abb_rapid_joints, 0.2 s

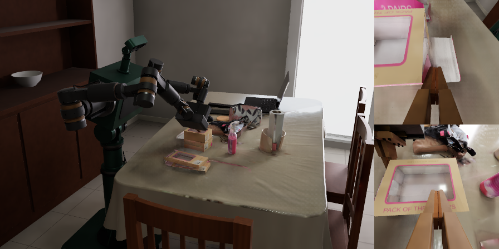R joints 26 91 138 86 -41 5 -36, 386 94 109, 12 71 -70, 99 -17 0, 0. L joints 4 47 -20 -122 -99 62 27, 305 178 74, -12 -69 -71, -99 17 0, 0. Camera 961 -1679 819, -32 88 -34, 94 34 0
T_ROB_R: MoveAbsJ [26.3,90.9,137.9,85.5,-40.9,4.6,-35.6], vmax, fine, tool0;
T_ROB_R: g_MoveTo 0.0;
T_ROB_L: MoveAbsJ [3.7,47.3,-20.1,-121.7,-99.1,62.0,27.1], vmax, fine, tool0;
T_ROB_L: g_MoveTo 0.0;

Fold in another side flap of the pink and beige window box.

T_ROB_R: MoveAbsJ [26.4,91.1,138.0,85.3,-40.7,4.9,-35.5], vmax, fine, tool0;
T_ROB_L: MoveAbsJ [3.9,47.0,-20.3,-121.7,-98.8,61.6,27.3], vmax, fine, tool0;
